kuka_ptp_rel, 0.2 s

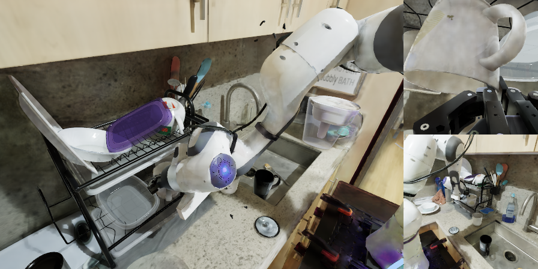R joints 7 32 26 -109 -113 145 117, 666 334 163, 81 -2 -59, -3 100 -7, 10. Camera 221 597 638, 57 -64 -52, -75 -66 -1

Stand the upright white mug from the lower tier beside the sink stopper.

PTP_REL {A1 -0.10, A2 -4.29, A3 0.82, A4 -4.76, A5 0.22, A6 -0.17, A7 2.32}
GRIP(0.0)
